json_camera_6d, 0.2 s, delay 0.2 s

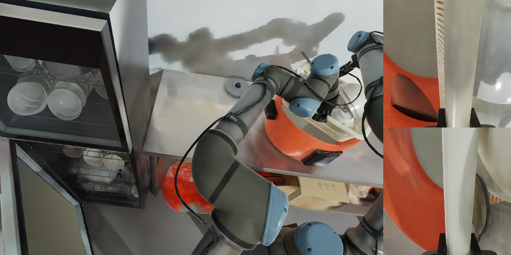R 659 -237 1043, -46 38 80, -66 46 -59, 21. L 543 -41 892, 46 47 75, 66 -75 6, 22. Camera 932, 11 -57 -82
{"right": {"position": [0.659, -0.237, 1.043], "rotation": [0.600, 0.799, -0.041, -0.658, 0.463, -0.594], "gripper": 0.021}, "left": {"position": [0.543, -0.041, 0.892], "rotation": [-0.592, -0.468, 0.656, 0.659, -0.750, 0.060], "gripper": 0.022}}

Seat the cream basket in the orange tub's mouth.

{"right": {"position": [0.657, -0.228, 1.055], "rotation": [0.600, 0.799, -0.042, -0.658, 0.462, -0.594], "gripper": 0.000}, "left": {"position": [0.541, -0.033, 0.902], "rotation": [-0.592, -0.470, 0.655, 0.659, -0.750, 0.057], "gripper": 0.000}}
